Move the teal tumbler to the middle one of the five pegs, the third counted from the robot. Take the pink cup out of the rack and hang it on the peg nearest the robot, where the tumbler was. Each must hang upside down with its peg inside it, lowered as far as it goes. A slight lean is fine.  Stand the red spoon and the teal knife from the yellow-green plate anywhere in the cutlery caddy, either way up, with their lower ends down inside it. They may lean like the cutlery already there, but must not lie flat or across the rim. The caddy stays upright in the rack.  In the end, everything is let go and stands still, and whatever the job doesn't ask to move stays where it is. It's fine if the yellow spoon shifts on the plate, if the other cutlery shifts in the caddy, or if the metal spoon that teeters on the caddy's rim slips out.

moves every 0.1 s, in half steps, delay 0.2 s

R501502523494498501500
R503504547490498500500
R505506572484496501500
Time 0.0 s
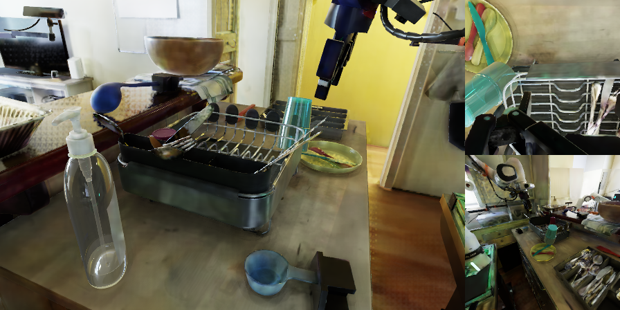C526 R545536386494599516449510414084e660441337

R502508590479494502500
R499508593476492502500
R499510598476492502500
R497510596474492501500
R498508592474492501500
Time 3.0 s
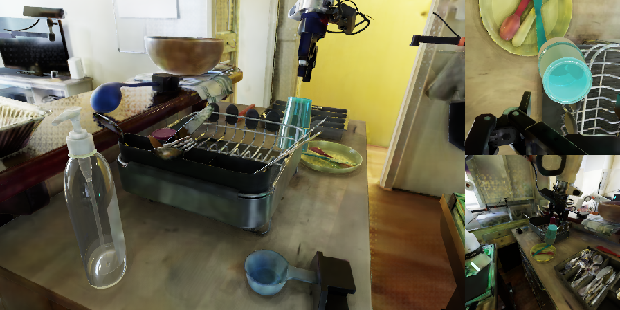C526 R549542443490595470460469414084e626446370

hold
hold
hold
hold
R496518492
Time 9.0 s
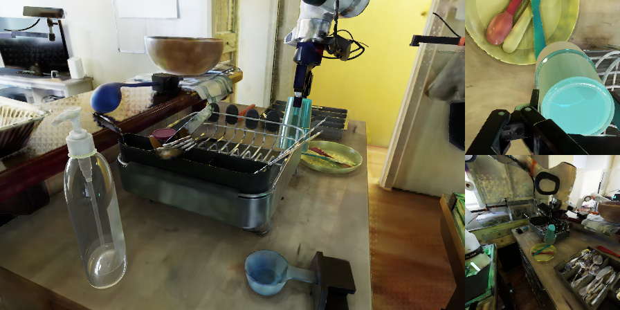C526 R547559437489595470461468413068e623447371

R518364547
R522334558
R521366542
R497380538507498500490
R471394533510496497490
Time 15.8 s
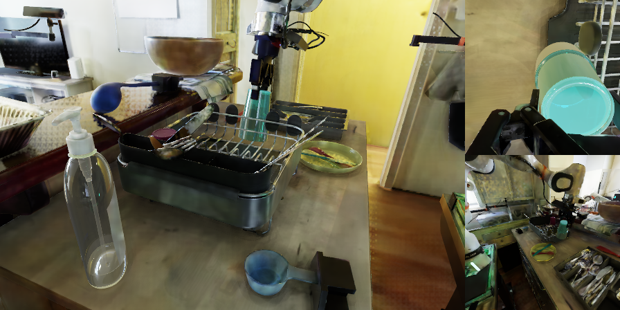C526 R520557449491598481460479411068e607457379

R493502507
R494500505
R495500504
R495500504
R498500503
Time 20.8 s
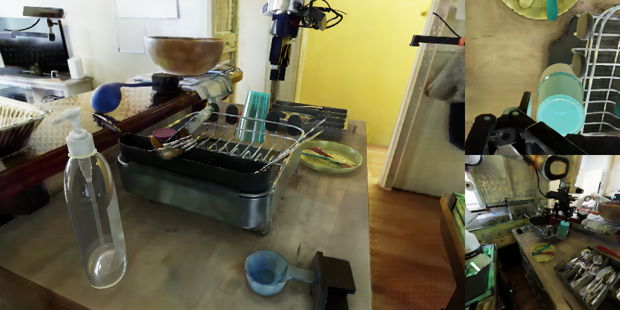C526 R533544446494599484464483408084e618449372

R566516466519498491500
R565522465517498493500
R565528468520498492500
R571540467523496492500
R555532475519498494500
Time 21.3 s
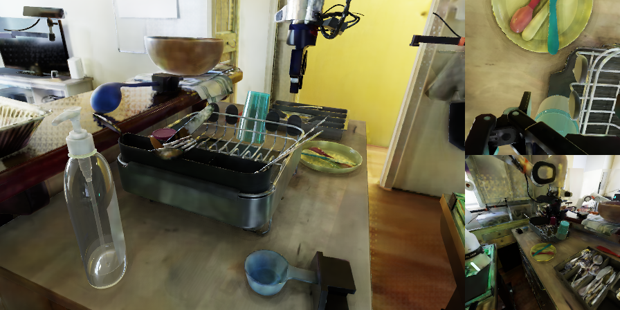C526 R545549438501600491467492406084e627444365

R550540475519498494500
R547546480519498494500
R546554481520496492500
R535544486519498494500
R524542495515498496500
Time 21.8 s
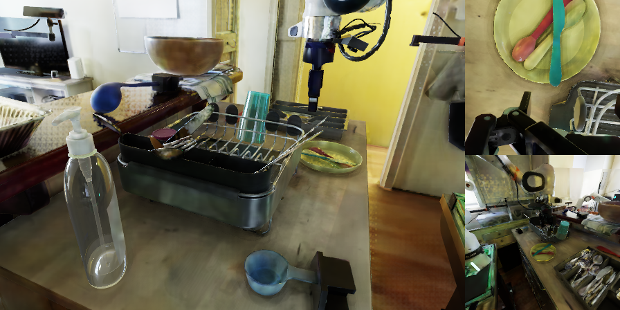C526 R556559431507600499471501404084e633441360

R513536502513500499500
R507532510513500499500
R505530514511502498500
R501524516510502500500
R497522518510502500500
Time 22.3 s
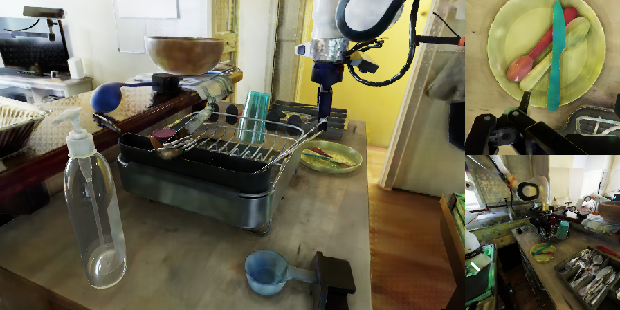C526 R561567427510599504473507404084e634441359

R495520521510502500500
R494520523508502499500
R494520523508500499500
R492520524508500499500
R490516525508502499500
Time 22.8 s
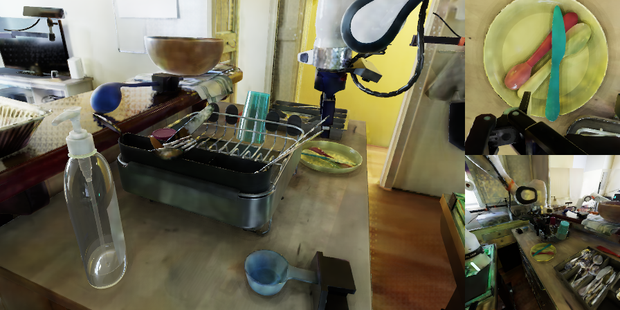C526 R564572426510599506473509404084e634441359

R490510525507502500500
R488506526507502500500
R487502525507502500500
R488502526507502500500
R488502526507502500500
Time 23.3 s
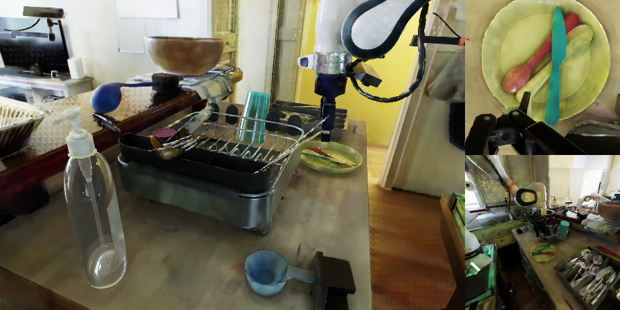C526 R564574426511599506474509404084e633441360

R489502522506502499500
R492502519
R494500515
R495500511
R498498506
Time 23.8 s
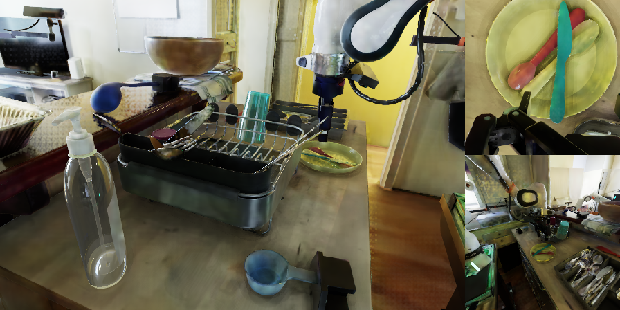C526 R563574428511599509473512404084e632442360

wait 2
R504498498
R504498498
R504498498
R504498498
R502498497
R502498497
R502498497
R504514498500500500460
R507528500499500502460
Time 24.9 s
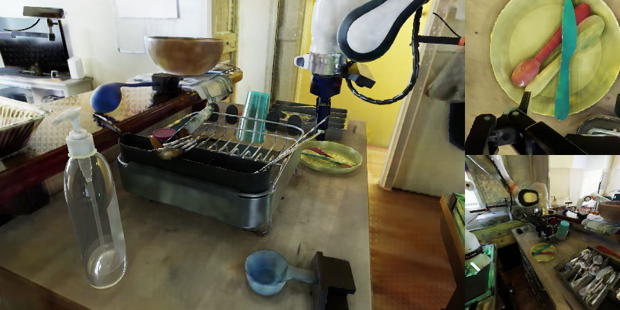C526 R562574429511599510473512405084e631442361

R509550501500500503460
R508562503500500503460
R506566505502500504466
R502552504502500504476
R501544506502500504485
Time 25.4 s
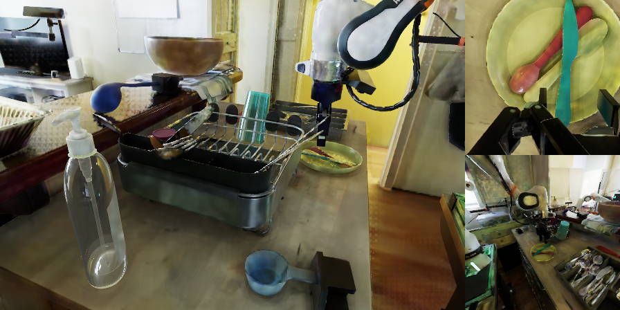C526 R564579429511599509472512405049e629443363

R499536504502500504494
R499532504
R499530504
R499528504
R499524504
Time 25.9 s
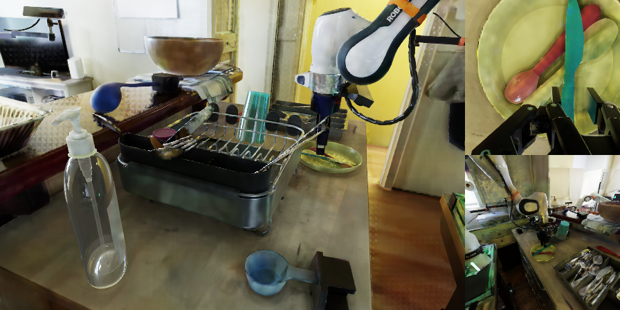C526 R564586430511599509472512405030e625444365

R500522503
R500522503
R499520502
R499520502
R499516502
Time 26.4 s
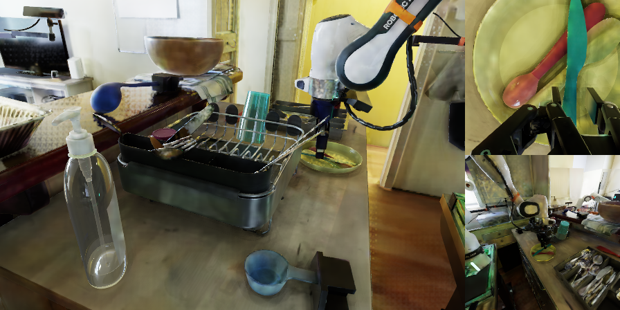C526 R565588430511599509472512405030e623445367

R499512502
R499510502
R499508502
R500508500
R502506501
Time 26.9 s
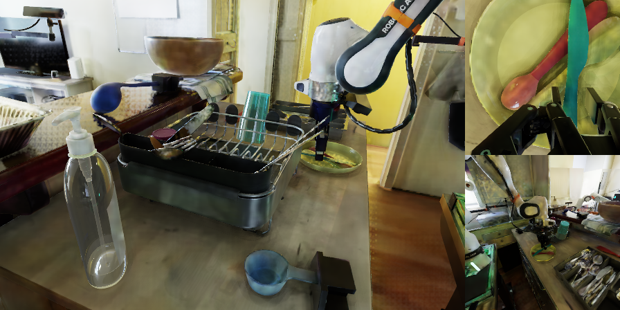C526 R564590431510599510473512405030e622446367

hold
hold
hold
hold
R498498499500500500471
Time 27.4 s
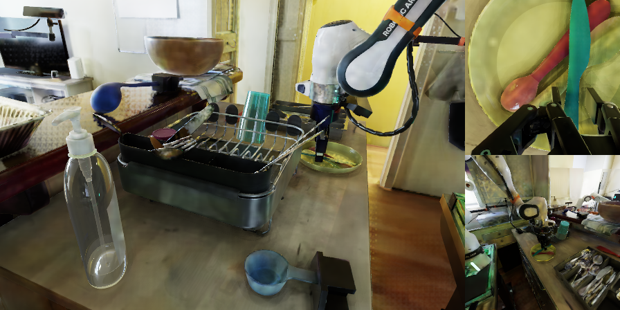C526 R565591431509599510472512405030e622446368

R498498499500500500471
R498498499500500500474
R498498499500500500483
R498498499500500500487
R498498499500500500487
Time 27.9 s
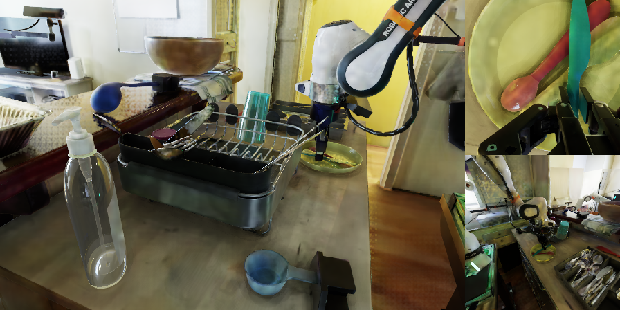C526 R565591431509599510472512405014e622446368

R498498499500500500487
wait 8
R504480501
R508462503
R516430505
R527404507
R537384507
R543374509
R538406505
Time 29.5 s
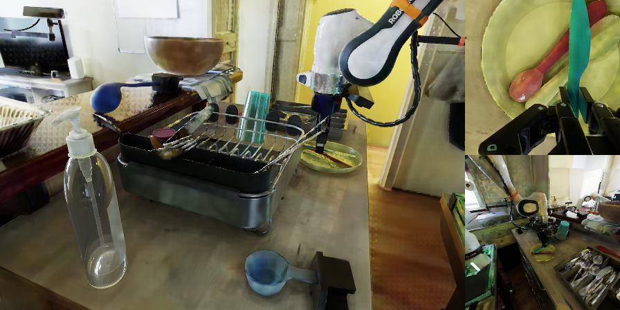C526 R564585431508599511472513405014e626444365

R529442501497496498490
R521476498495494496490
R518498496494494495490
R518506496494494495490
R517506497495494496490
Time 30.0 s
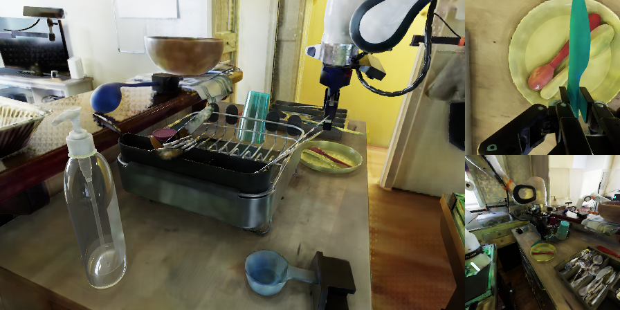C526 R567569433508599512470514406014e637441358

R513504499497496498490
R508502499
hold
hold
hold
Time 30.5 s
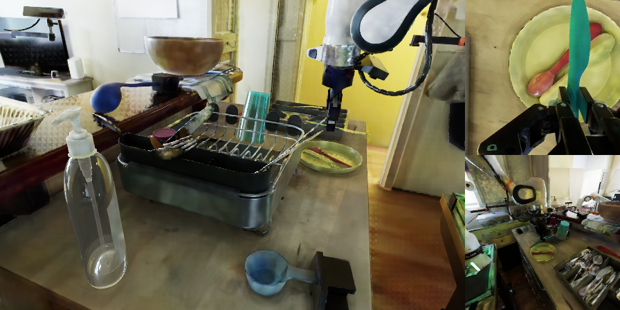C526 R570570433510599510472513405014e637441359

hold
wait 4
R498474499
R498446499
R488406486495494504490
R476374475491488506490
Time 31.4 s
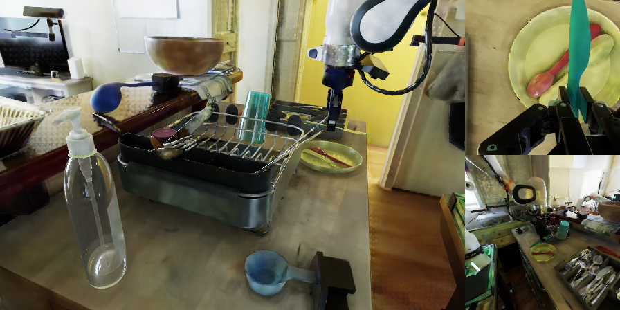C526 R570570433510599510472512405014e637441358

R458386452483478513490
R445412436480472518490
R451448442482474514490
R452470440482472514490
R447476440481470516490
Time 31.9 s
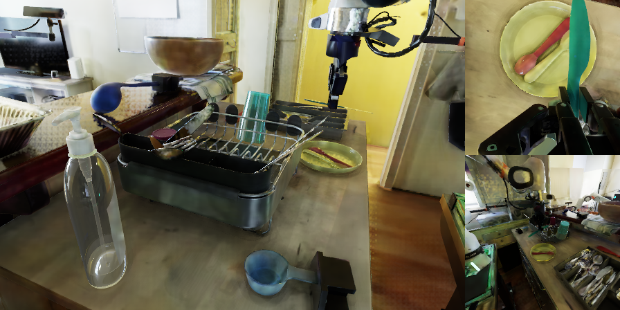C526 R565552426502600502481502402014e646439352

R455480450482476514490
R451476448483474517490
R448472443483472520490
R455474453485476517490
R451472448486474519490
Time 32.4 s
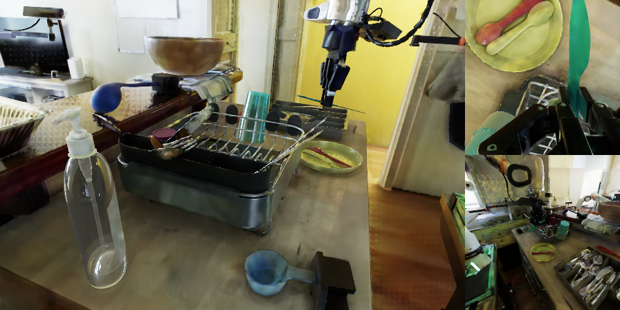C526 R557548414493599490499489401014e649439351

R448470443484472523490
R455474453486476519490
R451472448485474521490
R448472443485472524490
R455476453488476521490
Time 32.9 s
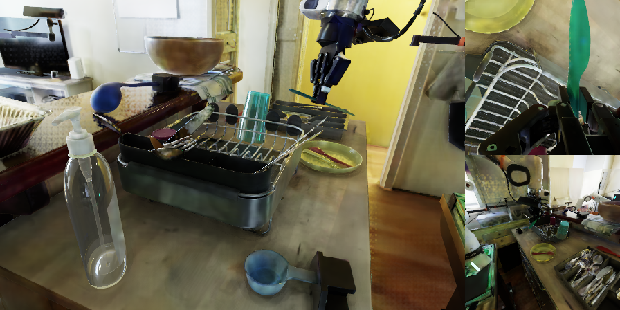C526 R548544403482596477517480403014e650439351

R453474449488476523490
R449472444488474526490
R455474453489478522490
R454474447490476525490
R449472444489476529490
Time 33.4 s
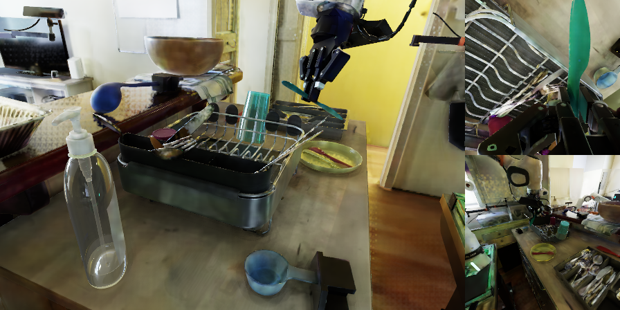C526 R539540392472590466536476410014e651439352

R455476453490480525490
R453476449491478526490
R449476444491476530490
R457480454492480524490
R453480449493480527490
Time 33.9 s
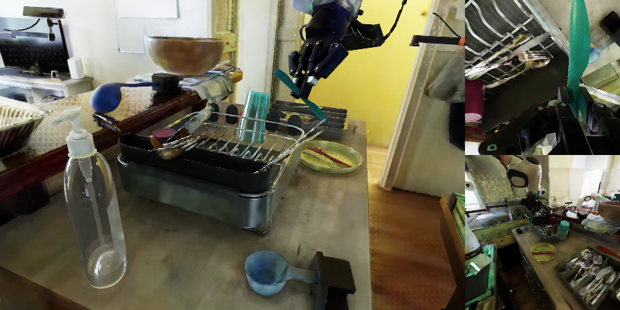C526 R531535382463581455552478418014e651439352

R449482444492480529490
R457486454494482525490
R452488450493482527490
R447490447492480531490
R458496460495486524490
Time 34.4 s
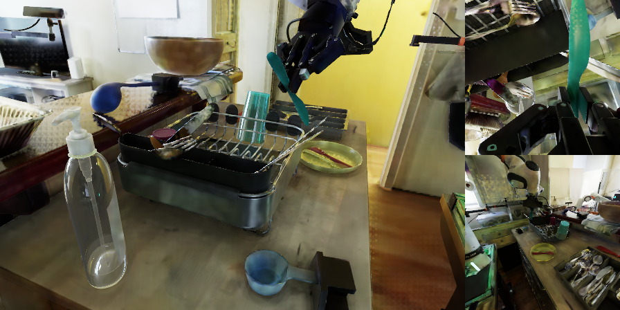C526 R523529370455570445566486427014e650439353

R458498460495486524490
R454496457497486525490
R451494455497486528490
R451494455497486528490
R453498459497488525490
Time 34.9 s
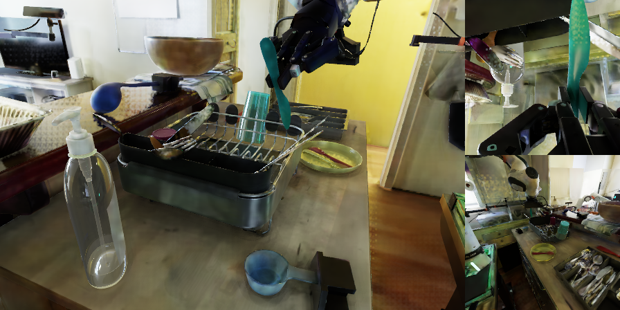C526 R516525360448558437575496434014e648439354

R454498464498488523490
R456500468499490522490
R458500470498490520490
R458506472499492519490
R458512472499492519490
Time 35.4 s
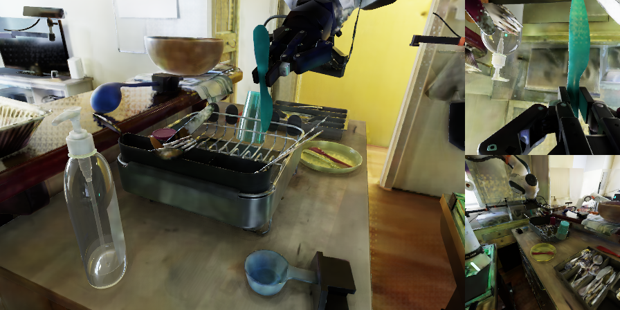C526 R509522352443547432579509439014e645439354

R458524477500492517490
R456536478499492514490
R461548486500494510490
R463558493501496506490
R470568501
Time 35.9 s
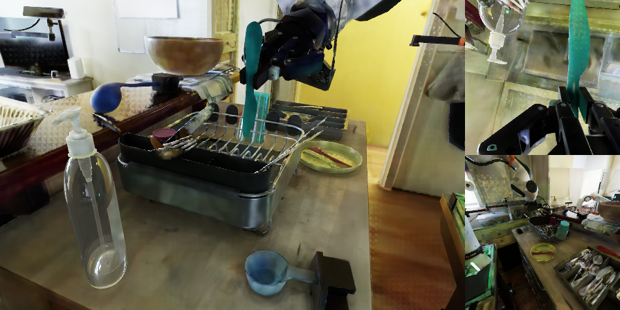C526 R504522346440537429580518443014e640440354

R474574506
R474582508
R475584511
R476578512
R479572512
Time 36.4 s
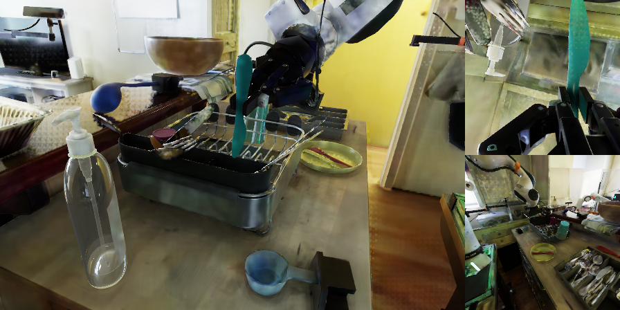C526 R502532345440536429580521443014e632441354

R481562513
R482554512
R483548513
R485542511
R487540511
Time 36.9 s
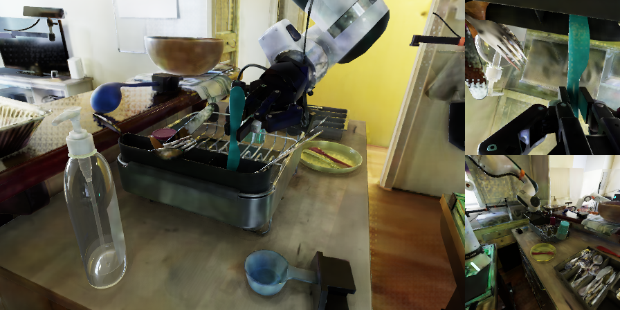C526 R500541346440536429580521443014e624443355

R487538511
R489538509
R489536509
R490530507
R490526507
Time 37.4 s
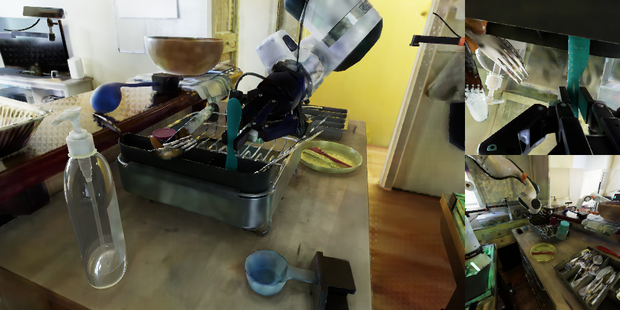C526 R499545347440536429580521443014e621444355

R491522506
R493518507
R493518507
R493518507
R494518505
R495514504
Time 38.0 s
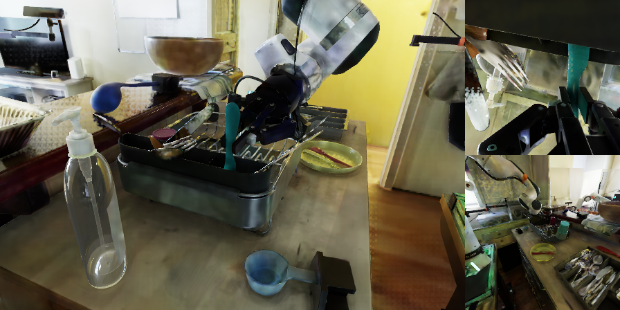C526 R499546347440536429580521443014e619445355

R497508500
hold
hold
R503496500
R503496500
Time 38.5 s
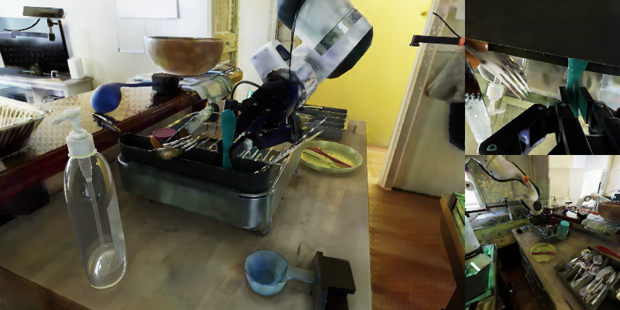C526 R497549348441537428580520444014e616446355

R504498498
R504498498
R504498498
R504498498
R504498498
R504498498
R504498498500500500521
R504498498500500500521
R504498498500500500521
R504498498500500500512
R504498498
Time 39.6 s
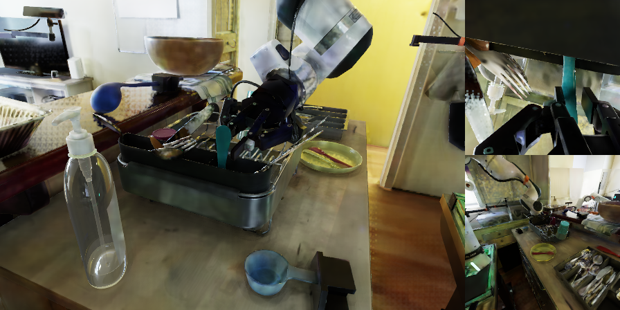C526 R497549348441537428580520444027e616446355

R504500498
R504500498
R504502498
R503500500
hold
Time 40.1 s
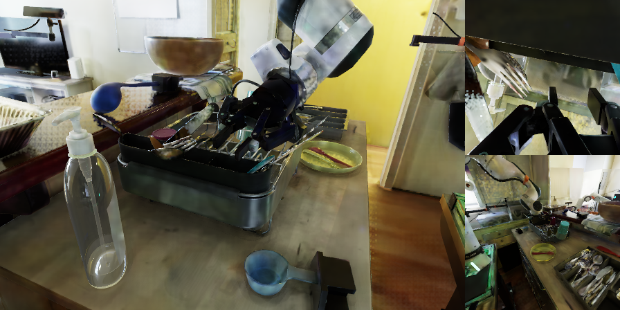C526 R498548348441537428580520444035e617446355

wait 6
R515486516
R531470529
R548456547500500497500
R560444561496502495500
R568438564494504491500
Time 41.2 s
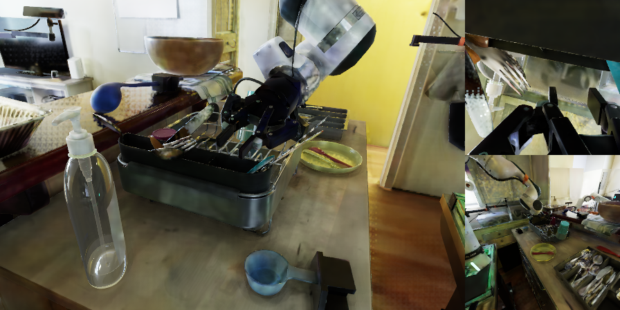C526 R499548348441537428581521445035e618445355

R553450546491504491500
R555468547489506477500
R557488551487510463500
R542498540489508467500
R542502545487512463500
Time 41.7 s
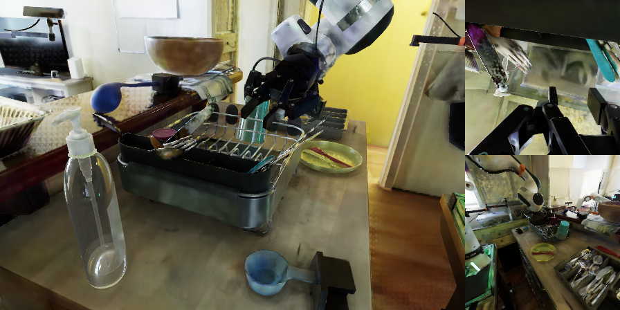C526 R510540360442540429581516443035e629442357

R544508549484514457500
R548514557484516451500
R550512564484518447500
R548510567484520447500
R546508570485522445500
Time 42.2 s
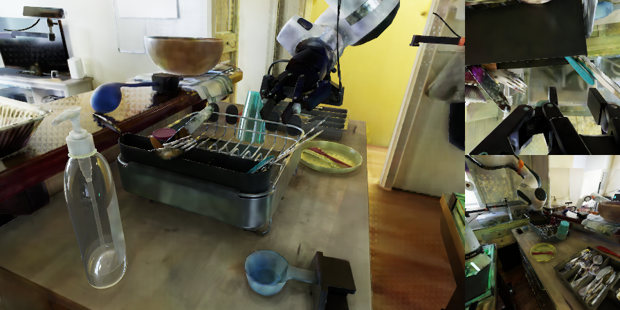C526 R519542369449550430578492437035e633441358

R543508570487522446500
R543510570488522445500
R540510571490524446500
R540514571490526446500
R541516574491526444500
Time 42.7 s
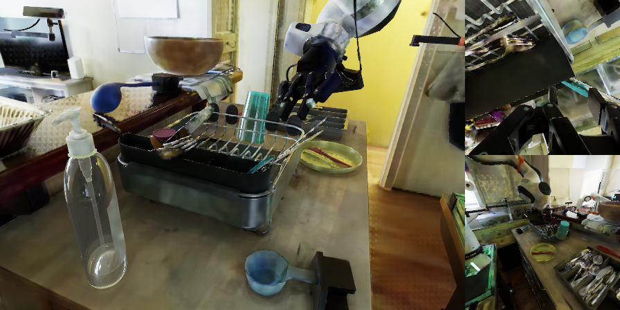C526 R530545380458560432563465430035e635441360

R541518574491526444500
R538520577494528444500
R537522579495528445500
R537524579497530443500
R537526579497530443500
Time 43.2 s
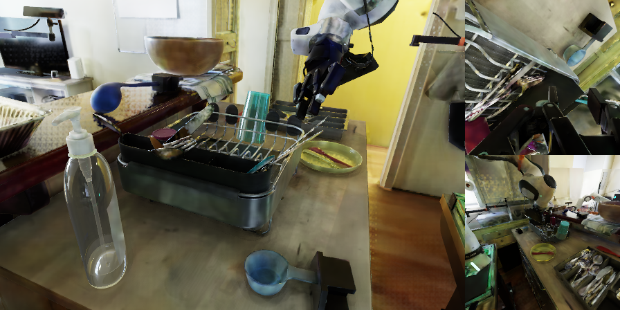C526 R540548392468569436538447424035e634441361

R534526579498530444500
R533528581500532446500
R532528582500532446500
R529528583503532445500
R528530584503534445500
